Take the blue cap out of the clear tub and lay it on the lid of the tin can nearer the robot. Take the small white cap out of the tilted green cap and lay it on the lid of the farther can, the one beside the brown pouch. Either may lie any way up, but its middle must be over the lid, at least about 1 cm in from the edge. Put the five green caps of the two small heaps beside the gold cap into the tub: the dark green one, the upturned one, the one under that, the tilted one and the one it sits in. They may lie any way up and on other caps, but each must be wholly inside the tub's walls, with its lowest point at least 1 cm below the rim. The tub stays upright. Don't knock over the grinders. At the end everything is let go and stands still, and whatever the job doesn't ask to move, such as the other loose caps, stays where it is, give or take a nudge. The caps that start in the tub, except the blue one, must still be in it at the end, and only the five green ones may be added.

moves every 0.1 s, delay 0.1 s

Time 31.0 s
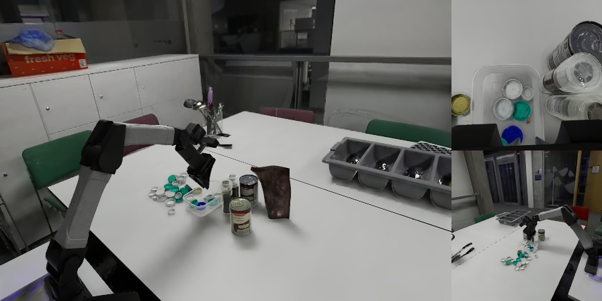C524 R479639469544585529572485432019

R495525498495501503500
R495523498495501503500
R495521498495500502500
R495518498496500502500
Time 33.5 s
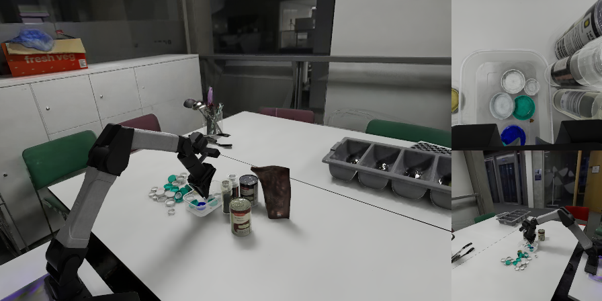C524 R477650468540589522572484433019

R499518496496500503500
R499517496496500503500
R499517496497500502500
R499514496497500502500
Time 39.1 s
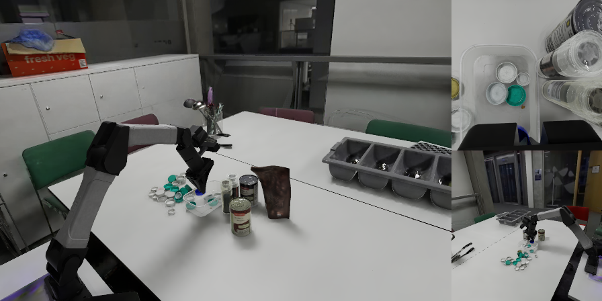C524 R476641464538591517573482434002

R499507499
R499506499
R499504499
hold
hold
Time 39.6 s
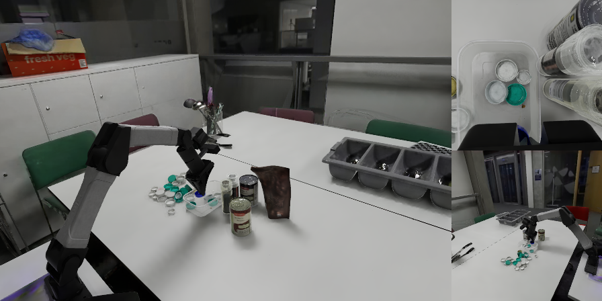C524 R476643463538591516573482434002

hold
R503478494503500497499
R506457487506501494499
R513443476508501493499
R521429470511502491499
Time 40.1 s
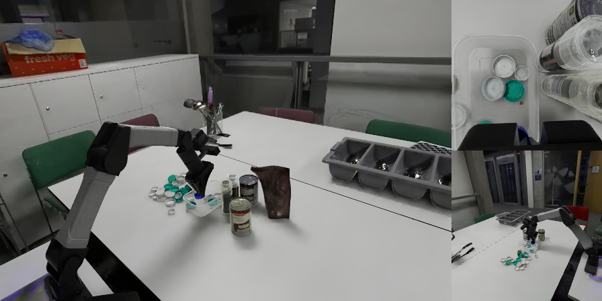C524 R476642461537592515573481434002

R527431469512502492499
R527445469509501495499
R520463474506500498499
R519472477505499499499
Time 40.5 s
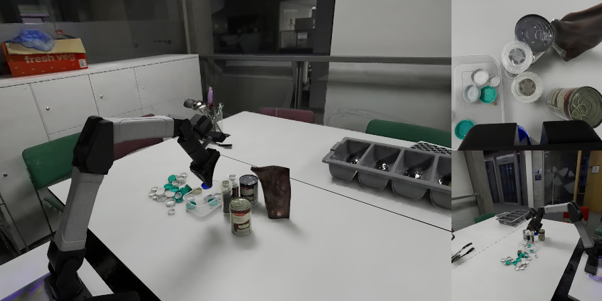C524 R486626450545587521567483428002

R521470478506499499499
R522466482507499498499
R529467481507499497499
R532474481507499497499
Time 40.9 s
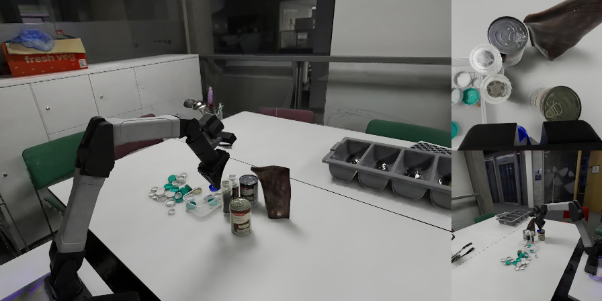C524 R493623442544587523566487426002

R527483484505499498499
R527500485504499500499
R526511487503499501499
R524514491503498501499
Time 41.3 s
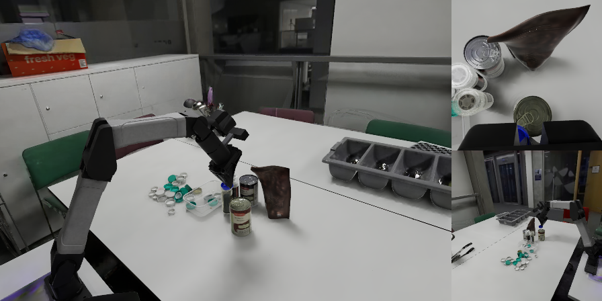C524 R503619435547584526563489423002

R523512494503499499499
R520506499504499497499
R517502502504498496499
R514502503504498496499
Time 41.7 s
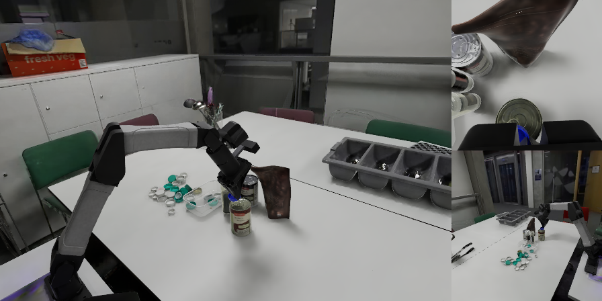C524 R509626431544586526562492422002

R512504502503498497499
R508508501
R505509501
R503510502
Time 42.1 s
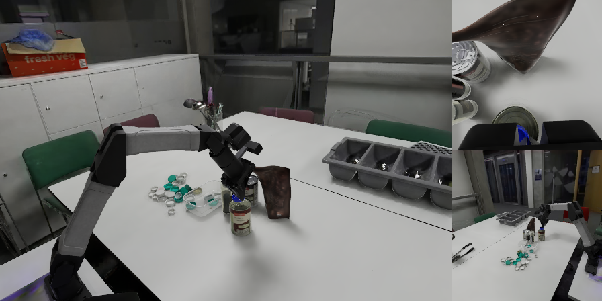C524 R512628431546584529563492422002

R504509502501499500499
R505508502
R504505502
R503502501
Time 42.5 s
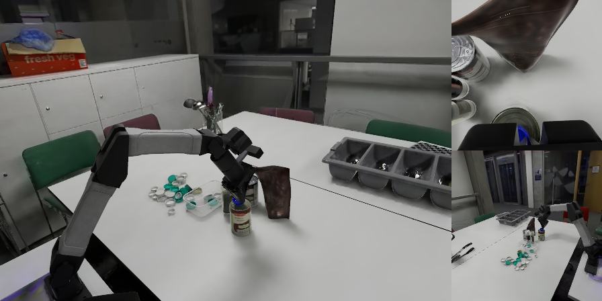C524 R512631431545584529563493423002

R502500501
R502499501
hold
hold
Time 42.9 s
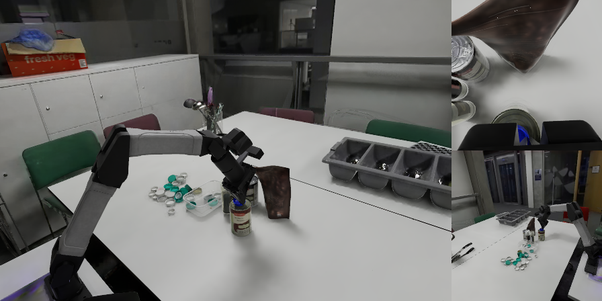C524 R512631432545584529563493423002

hold
hold
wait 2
R500500500500500500514
R500500500500500500513
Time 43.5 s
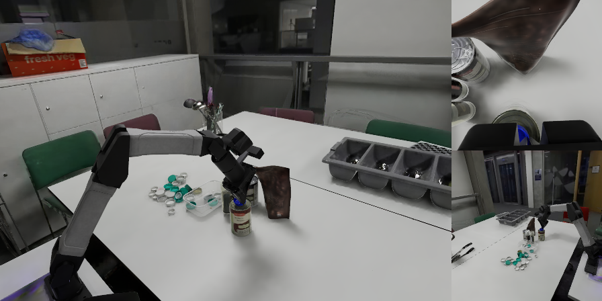C524 R513631432546584530563493423002

R500500500500500500512
hold
hold
hold
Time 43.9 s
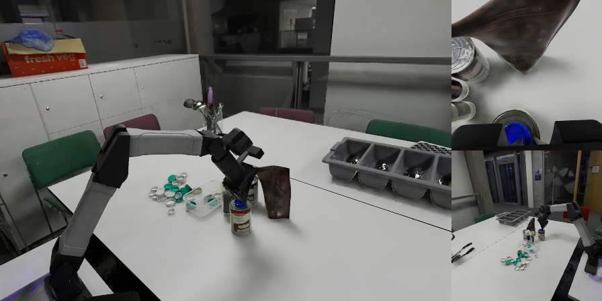C524 R513631432546584530563493423014

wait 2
R496479502501500498500
R493459505503499495500
R481449515504497495500
R471439524506495494500
R463441533509493493500
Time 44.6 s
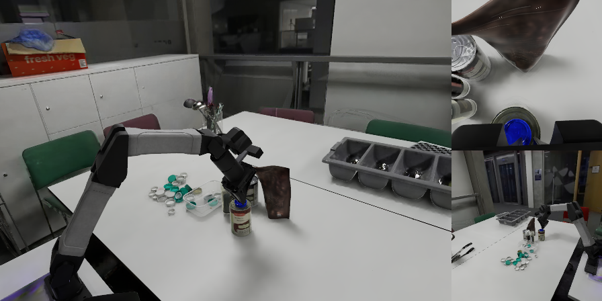C524 R511629432545584530564493424014

R458450538510492493500
R458466534510493495500
R462481532509495496500
R465489533510496495500
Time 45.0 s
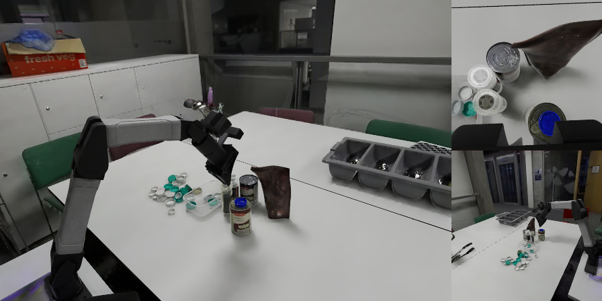C524 R499618442546580540571494430014

R472487529509497494500
R473484531511496493500
R474480533513497491500
R475480531513497491500
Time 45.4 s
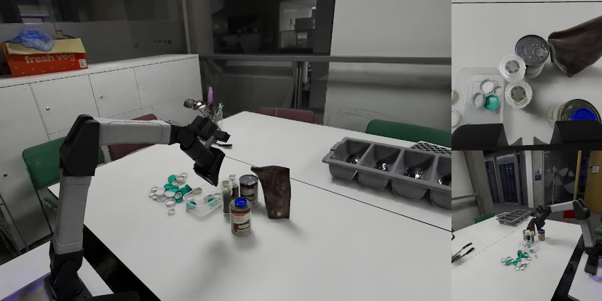C524 R488623449543578545575497434014

R472482534513497491500
R473483536513496491500
R471485536513497491500
R481482527511498493500
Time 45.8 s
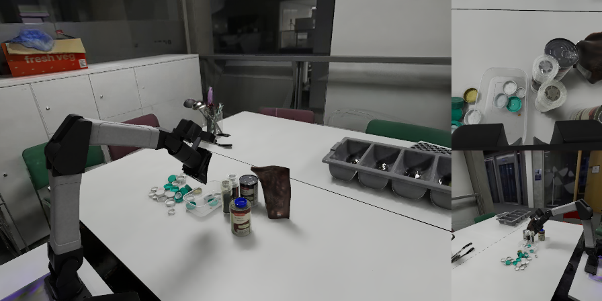C524 R478626458542573554579498439014

R481481527511499493500
R480482529512499492500
R473486531513498492500
R476485527511498494500
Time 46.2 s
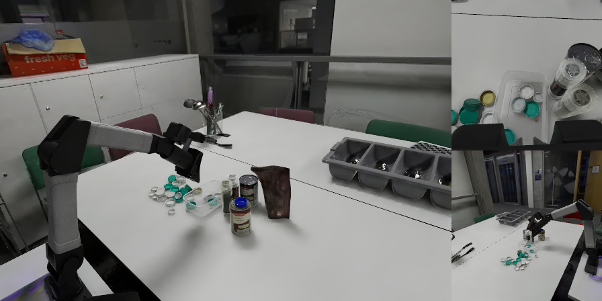C524 R470628465543568560582498443014

R478486528511498494500
R480486529513499493500
R476492530513498493500
R472500531511497495500
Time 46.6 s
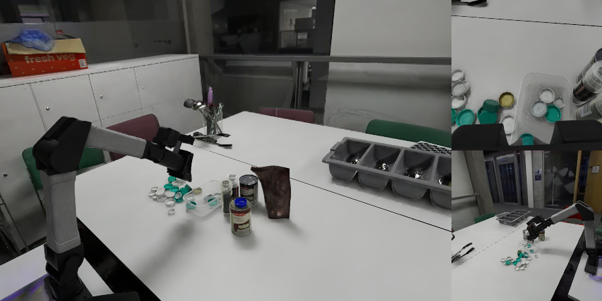C524 R462632473541563566585499448014

R475504531511497495500
R480509530510498496500
R487510522508500497500
R488515518505500498500
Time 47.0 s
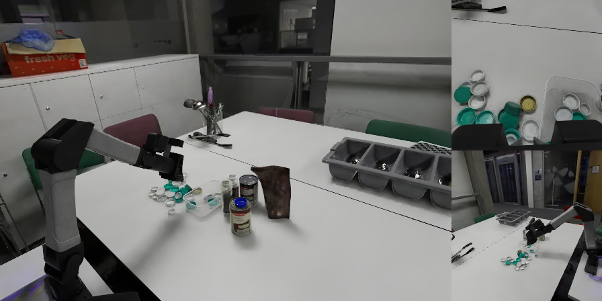C524 R453636480539557572588499453014

R490513515505500498500
R491511516506500498500
R490511514505500499500
R491509513504500499500
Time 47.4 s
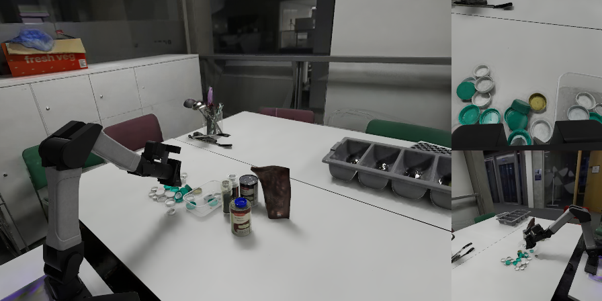C524 R450643483538555574589499455014

R494502511504501499500
R495501509504501500500
R496501507503502500500
R496505505
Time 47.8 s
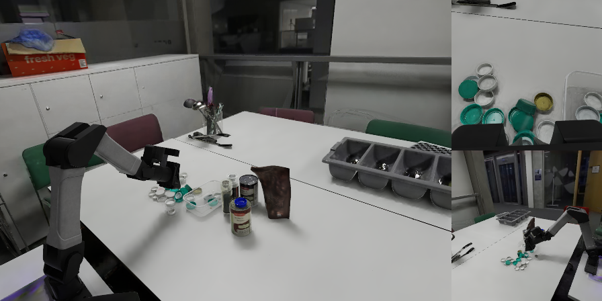C524 R448646485538553575590499456014

R495508504
R494508504
R495507505
R496503505
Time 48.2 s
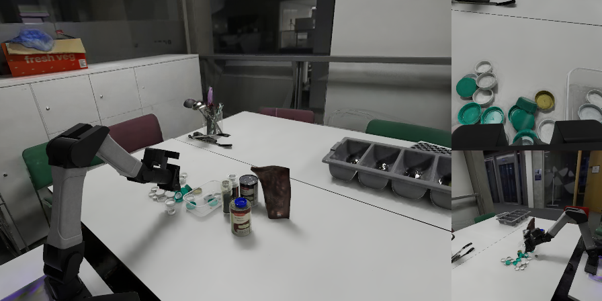C524 R448649485538554575590498455014

R496500505
R496498504
R496497504
R496498503
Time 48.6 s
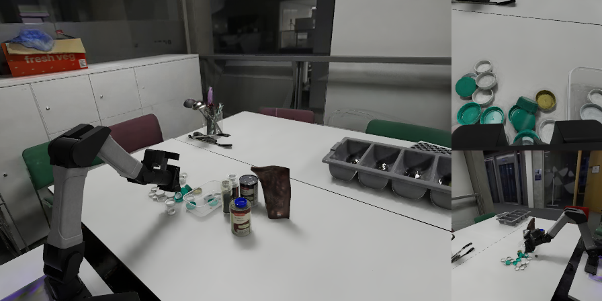C524 R448649486539553575589498455014

R496498503
R496498503
R498499502
hold
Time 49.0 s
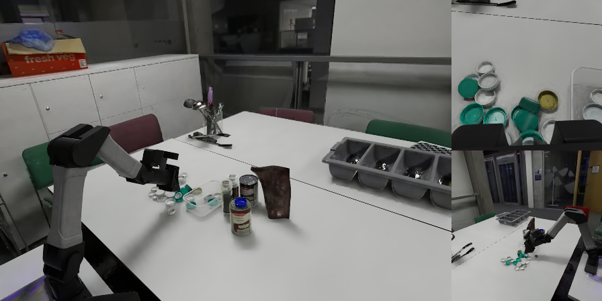C524 R447649486539553576589499455014

hold
hold
R501503499499499500486
R502507497499499501486
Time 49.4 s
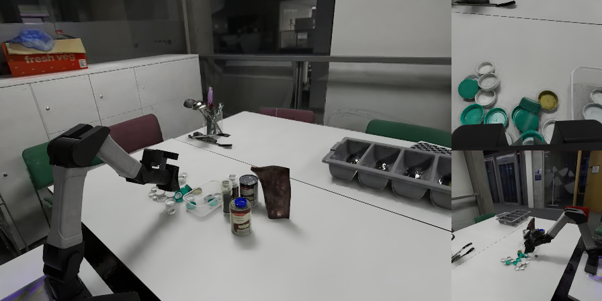C524 R447649487539553575589500454008

R502511496498500501500
R502514496497499501500
R500513496497499501500
R500512496497499501500
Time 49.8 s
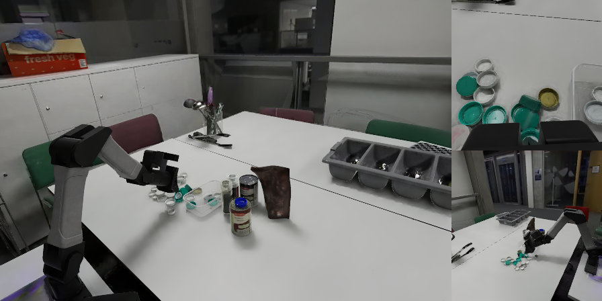C524 R447652486539554575589499454000

R500510496497499501500
R501510496497499501500
R500511496497499501500
R500510496497499501500
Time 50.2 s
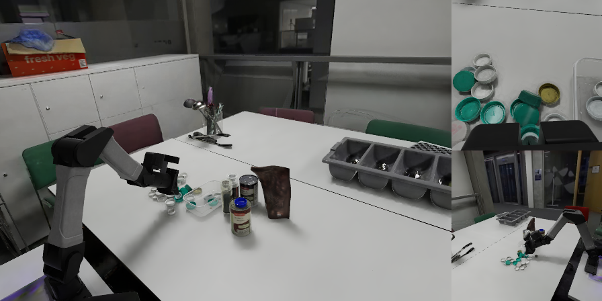C524 R446654486538556574589499454000

R501508496
R501505497
R501504497
R501503497
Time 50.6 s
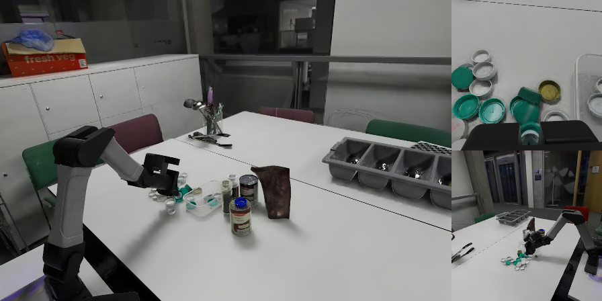C524 R446656485538557573589499454000

R501504497
R501503497
R501503497
R501502498
R500502498
R499502498
R499502499
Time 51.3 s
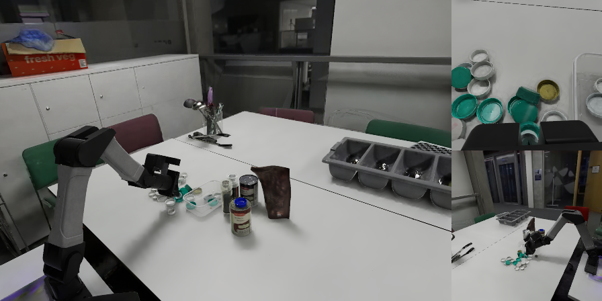C524 R447656485538557573589499454000

R499502499
hold
hold
hold
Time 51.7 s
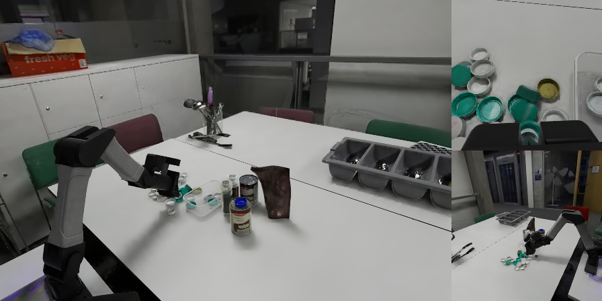C524 R447656485538558573589499455000

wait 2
R500500500500500500522
R500500500500500500522
R500500500500500500520
R500500500500500500509
